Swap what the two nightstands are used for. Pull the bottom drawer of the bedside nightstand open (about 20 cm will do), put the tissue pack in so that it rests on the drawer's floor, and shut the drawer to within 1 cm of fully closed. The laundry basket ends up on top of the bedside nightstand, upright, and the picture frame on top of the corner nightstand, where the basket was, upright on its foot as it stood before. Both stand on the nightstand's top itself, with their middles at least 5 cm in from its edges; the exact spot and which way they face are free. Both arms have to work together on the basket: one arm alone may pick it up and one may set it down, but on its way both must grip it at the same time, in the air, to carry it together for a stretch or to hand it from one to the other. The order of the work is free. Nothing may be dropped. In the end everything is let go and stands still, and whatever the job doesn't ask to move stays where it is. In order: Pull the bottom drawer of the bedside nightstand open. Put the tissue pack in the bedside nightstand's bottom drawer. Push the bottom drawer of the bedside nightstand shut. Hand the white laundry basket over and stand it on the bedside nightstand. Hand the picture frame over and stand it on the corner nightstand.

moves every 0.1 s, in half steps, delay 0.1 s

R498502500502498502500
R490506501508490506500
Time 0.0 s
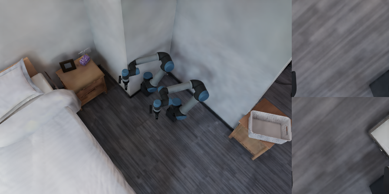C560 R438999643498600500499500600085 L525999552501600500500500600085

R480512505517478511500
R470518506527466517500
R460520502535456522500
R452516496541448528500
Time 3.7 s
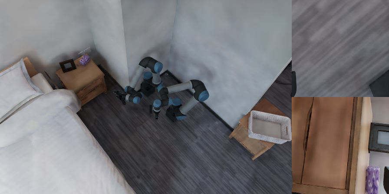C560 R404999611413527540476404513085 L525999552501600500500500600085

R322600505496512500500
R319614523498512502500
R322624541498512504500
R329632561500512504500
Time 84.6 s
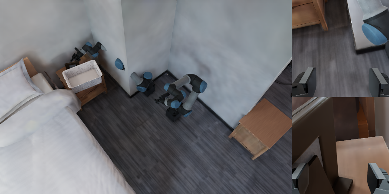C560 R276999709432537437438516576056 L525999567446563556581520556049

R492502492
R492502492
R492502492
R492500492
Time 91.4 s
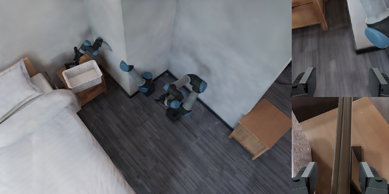C560 R288999700439573469470515594040 L525999567446563556581520556049

R488532495
R490526497
R490526497
R490526497
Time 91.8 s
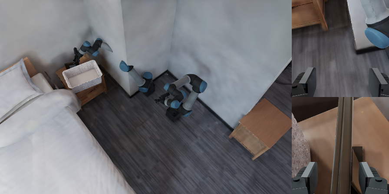C560 R287999700439573469470515594040 L525999567446563556581520556049

R490526497
R490526497
R492524498
R492524498
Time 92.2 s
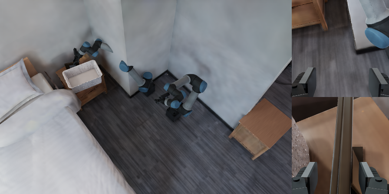C560 R286999699439573469470515594040 L525999567446563556581520556049

R492522498
R492522498
R494522498
R494522500
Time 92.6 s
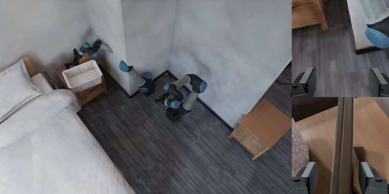C560 R285999698439573469470515594040 L525999567446563556581520556049

R494522500
R494520500
R494520498
R494520500
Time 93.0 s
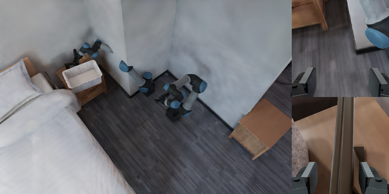C560 R285999698439573469470515594040 L525999567446563556581520556049

R494520500
R494520500
R494520500
R494520500
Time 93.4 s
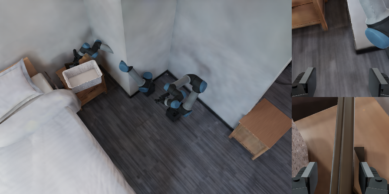C560 R284999698439573469470515594040 L525999567446563556581520556049

R494520500
R494520500
R494520500
R494520500
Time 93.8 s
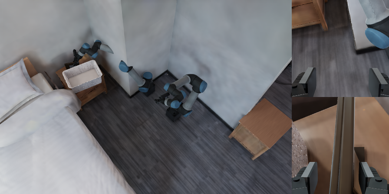C560 R284999698439573469470515594040 L525999567446563556581520556049

R496518500
R496516500
R496516500
R496514500
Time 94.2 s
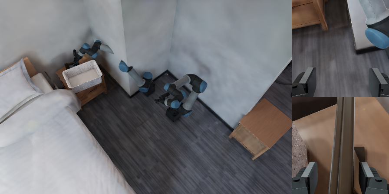C560 R283999698439573469470515594040 L525999567446563556581520556049

R498508500
R500506500
hold
hold
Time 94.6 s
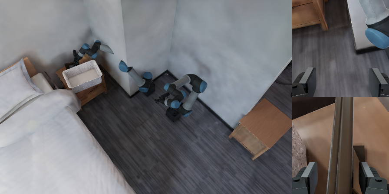C560 R283999698439573469471515594040 L525999567446563556581520556049

hold
hold
R500498500500500500460
R500498500500500500460
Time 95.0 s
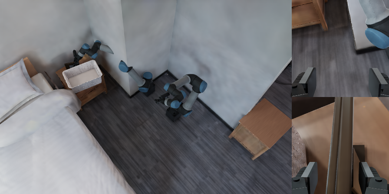C560 R283999698440573469471515594039 L525999567446563556581520556049

R500500500500500500463
R500500500500500500479
R500500500500500500483
R500500500500500498483
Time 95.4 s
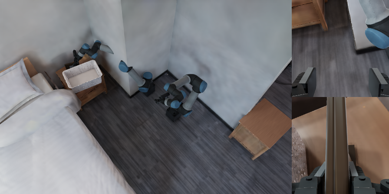C560 R283999698439573469471515594017 L525999567446563556581520556049

R500500500500500498483
hold
hold
hold
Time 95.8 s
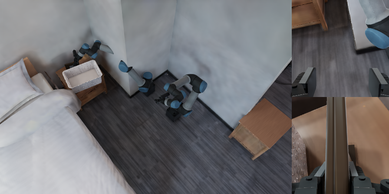C560 R283999698440574469471515594017 L525999567446563556581520556049

hold
R502478506
R505456510
R521424525500504502490
R536408538500508502490
R555398551500512502490
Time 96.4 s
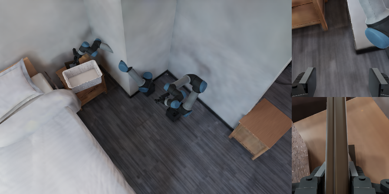C560 R285999700440574470472516595017 L525999567446563556581520556049

R563396555500514502490
R569396556500516502490
R569396556502518502490
R571394556502518502490
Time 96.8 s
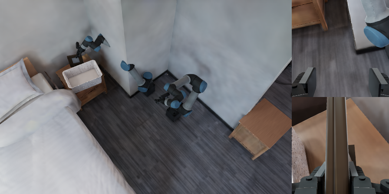C560 R296999710438574475480516597017 L525999567446563556581520556049

R571394558502516502490
R571394556500516502490
R571394556500516502490
R571394556500516504490
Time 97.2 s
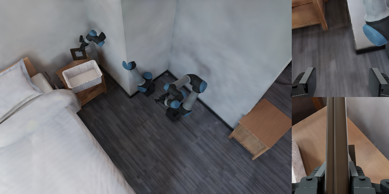C560 R308999720436575482490516598017 L525999567446563556581520556049

R573392556502516504490
R562410545502514502490
R550426533502512502490
R527458517502506502490
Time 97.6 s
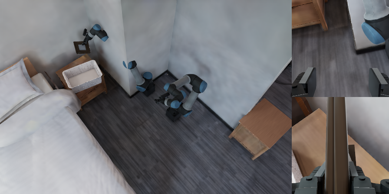C560 R319999729434574488499516599017 L525999567446563556581520556049

R514478509
R504488500
R504490500
R504490500
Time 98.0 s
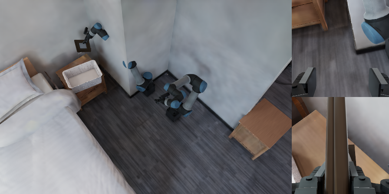C560 R321999730434574489501515599017 L525999567446563556581520556049

R504494500
R502496500
hold
hold
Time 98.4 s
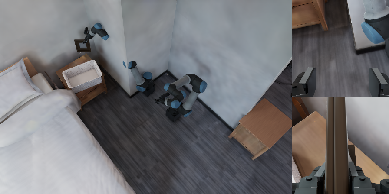C560 R321999730433574490501515599017 L525999567446563556581520556049

hold
R501500486500496500490
R497508446500486498490
R498518384502470494490
R501530318504452492490
R516538265507438490490
R538546220507426490490
